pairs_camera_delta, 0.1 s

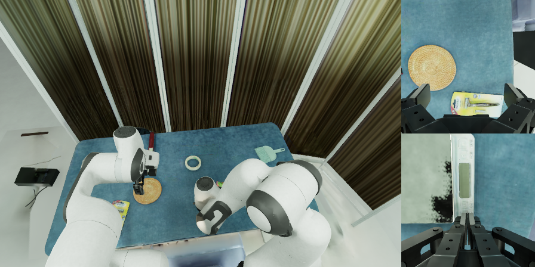R 15 417 1102, -1 66 75, 30 72 -63, 1. L -247 217 923, -2 68 73, 2 73 -68, 85. Camera 1139, 1 -66 -75

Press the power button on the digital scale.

R: position x=-1 y=+1 z=+0 rotation rx=+0.0 ry=-0.1 rz=-0.2 grip=-1
